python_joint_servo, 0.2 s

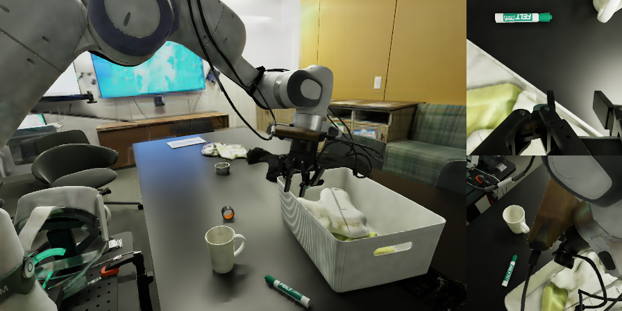R joints 9 44 -2 -75 -3 102 -17, 652 70 198, -30 -10 -95, -41 91 3, 45. Camera 278 -429 508, 34 89 -30, 93 -37 -6
arm.servo_j([0.155, 0.775, -0.035, -1.317, -0.046, 1.785, -0.294])
arm.gripper.move(0.045)

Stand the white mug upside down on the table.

arm.servo_j([0.177, 0.720, -0.053, -1.451, 0.046, 1.649, -0.047])
